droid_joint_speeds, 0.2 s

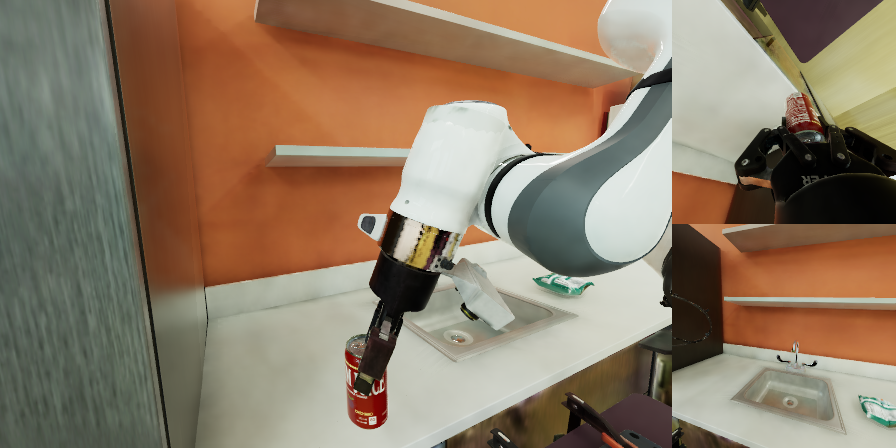R joints 64 -28 -21 -171 -27 163 15, 248 300 268, 22 26 -94, -77 63 0, 58. Camera -49 456 513, 92 -37 -13, -38 -93 -4

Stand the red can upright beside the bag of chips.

[-0.07, 0.05, -0.06, 0.08, 0.01, -0.03, -0.04, 0.80]
